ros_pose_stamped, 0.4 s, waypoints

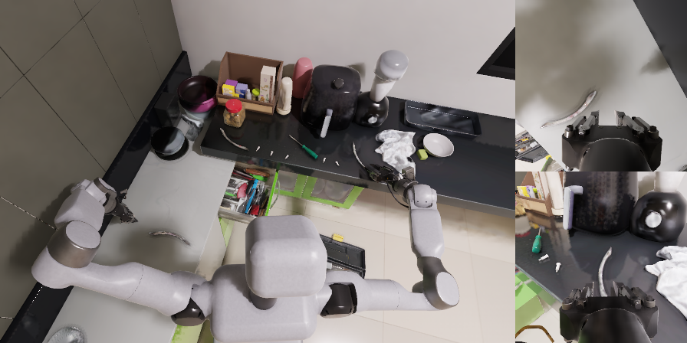R 581 -538 152, 80 33 -51, 38 -93 -1, 36. L 357 511 142, 11 -14 -98, 79 62 0, 27. Camera -115 33 1268, 52 -4 -85, -4 -100 2
right_pose: {position: {x: 0.5806, y: -0.5384, z: 0.1518}, orientation: {x: -0.852, y: -0.165, z: -0.487, w: 0.099}}
right_gripper: {position: 0.0356}
left_pose: {position: {x: 0.3569, y: 0.5111, z: 0.1419}, orientation: {x: 0.435, y: 0.896, z: -0.037, w: 0.080}}
left_gripper: {position: 0.0273}

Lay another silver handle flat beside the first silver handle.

right_pose: {position: {x: 0.6150, y: -0.5193, z: 0.1279}, orientation: {x: -0.851, y: -0.166, z: -0.488, w: 0.098}}
right_gripper: {position: 0.0358}
left_pose: {position: {x: 0.3574, y: 0.5112, z: 0.1421}, orientation: {x: 0.434, y: 0.896, z: -0.037, w: 0.081}}
left_gripper: {position: 0.0276}
